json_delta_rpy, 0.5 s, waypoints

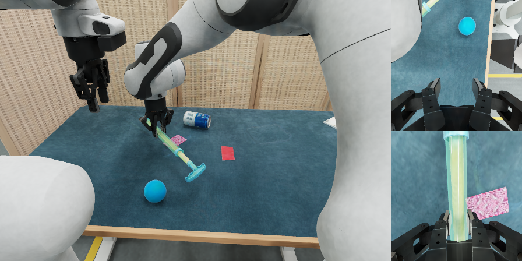R 544 159 73, 1 -2 -100, 60 -80 2, 23. L 334 252 302, -1 0 -100, -100 2 1, 50. Camera -156 -5 542, 84 3 -55, 3 -100 0

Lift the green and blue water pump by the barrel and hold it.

{"right": {"position": {"x": -25.6, "y": -17.3, "z": 34.5}, "rotation": {"roll": 0.6, "pitch": 0.6, "yaw": -25.2}, "grip": 0.00}}
